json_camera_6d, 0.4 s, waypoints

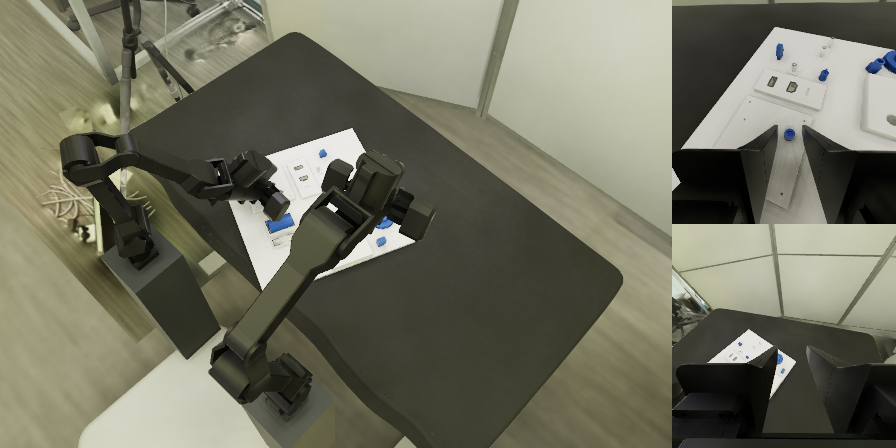R 94 -64 954, 40 -35 85, 86 46 -21, 33. L -150 -86 1366, 51 -4 86, 68 63 -38, 27. Camera 1178, 0 -51 -86
{"right": {"position": [0.094, -0.064, 0.954], "rotation": [0.312, -0.817, -0.484, 0.864, 0.456, -0.213], "gripper": 0.033}, "left": {"position": [-0.150, -0.086, 1.366], "rotation": [0.522, -0.779, -0.347, 0.683, 0.626, -0.378], "gripper": 0.027}}

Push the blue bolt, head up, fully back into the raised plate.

{"right": {"position": [0.094, -0.064, 0.954], "rotation": [0.312, -0.817, -0.485, 0.864, 0.456, -0.214], "gripper": 0.034}, "left": {"position": [-0.150, -0.080, 1.374], "rotation": [0.522, -0.780, -0.346, 0.683, 0.625, -0.379], "gripper": 0.000}}
